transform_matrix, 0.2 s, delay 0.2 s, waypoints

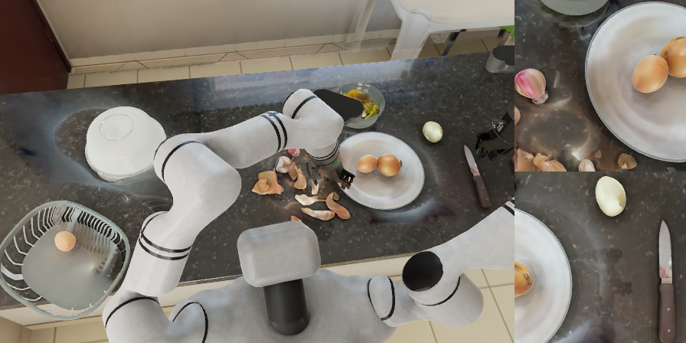R 272 -478 163, 0 -1 -100, -12 -99 1, 20. L 291 -165 97, 16 -31 -94, -64 -75 14, 36. Camera -137 69 883, 52 -7 -85, -13 -99 0
right matrix: 0.992 -0.124 -0.004 0.272 -0.124 -0.992 -0.005 -0.478 -0.004 0.006 -1.000 0.163; gripper: 0.020
left matrix: 0.751 -0.641 0.160 0.291 -0.578 -0.754 -0.311 -0.165 0.320 0.141 -0.937 0.097; gripper: 0.036

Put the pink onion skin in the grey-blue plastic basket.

right matrix: 0.992 -0.122 0.000 0.273 -0.122 -0.992 -0.002 -0.478 0.000 0.002 -1.000 0.164
left matrix: 0.880 -0.460 0.117 0.258 -0.435 -0.881 -0.189 -0.125 0.190 0.115 -0.975 0.100; gripper: 0.035
